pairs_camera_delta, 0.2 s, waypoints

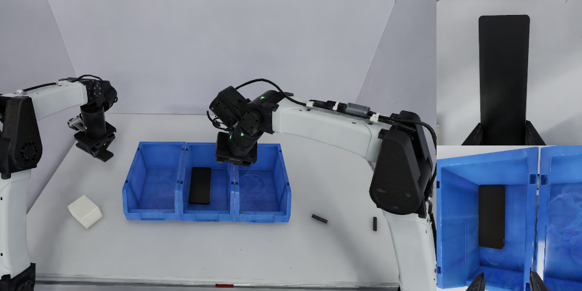R 26 41 727, -24 44 86, 97 18 17, 41. L -384 16 855, -24 64 73, 52 -55 65, 38. Camera 675, 0 -76 -66

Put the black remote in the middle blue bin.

R: position x=+43 y=+10 z=-10 rotation rx=-4.6 ry=+2.3 rz=+1.1 grip=-1 | L: position x=+37 y=-27 z=-37 rotation rx=+1.7 ry=+5.9 rz=+3.4 grip=-10
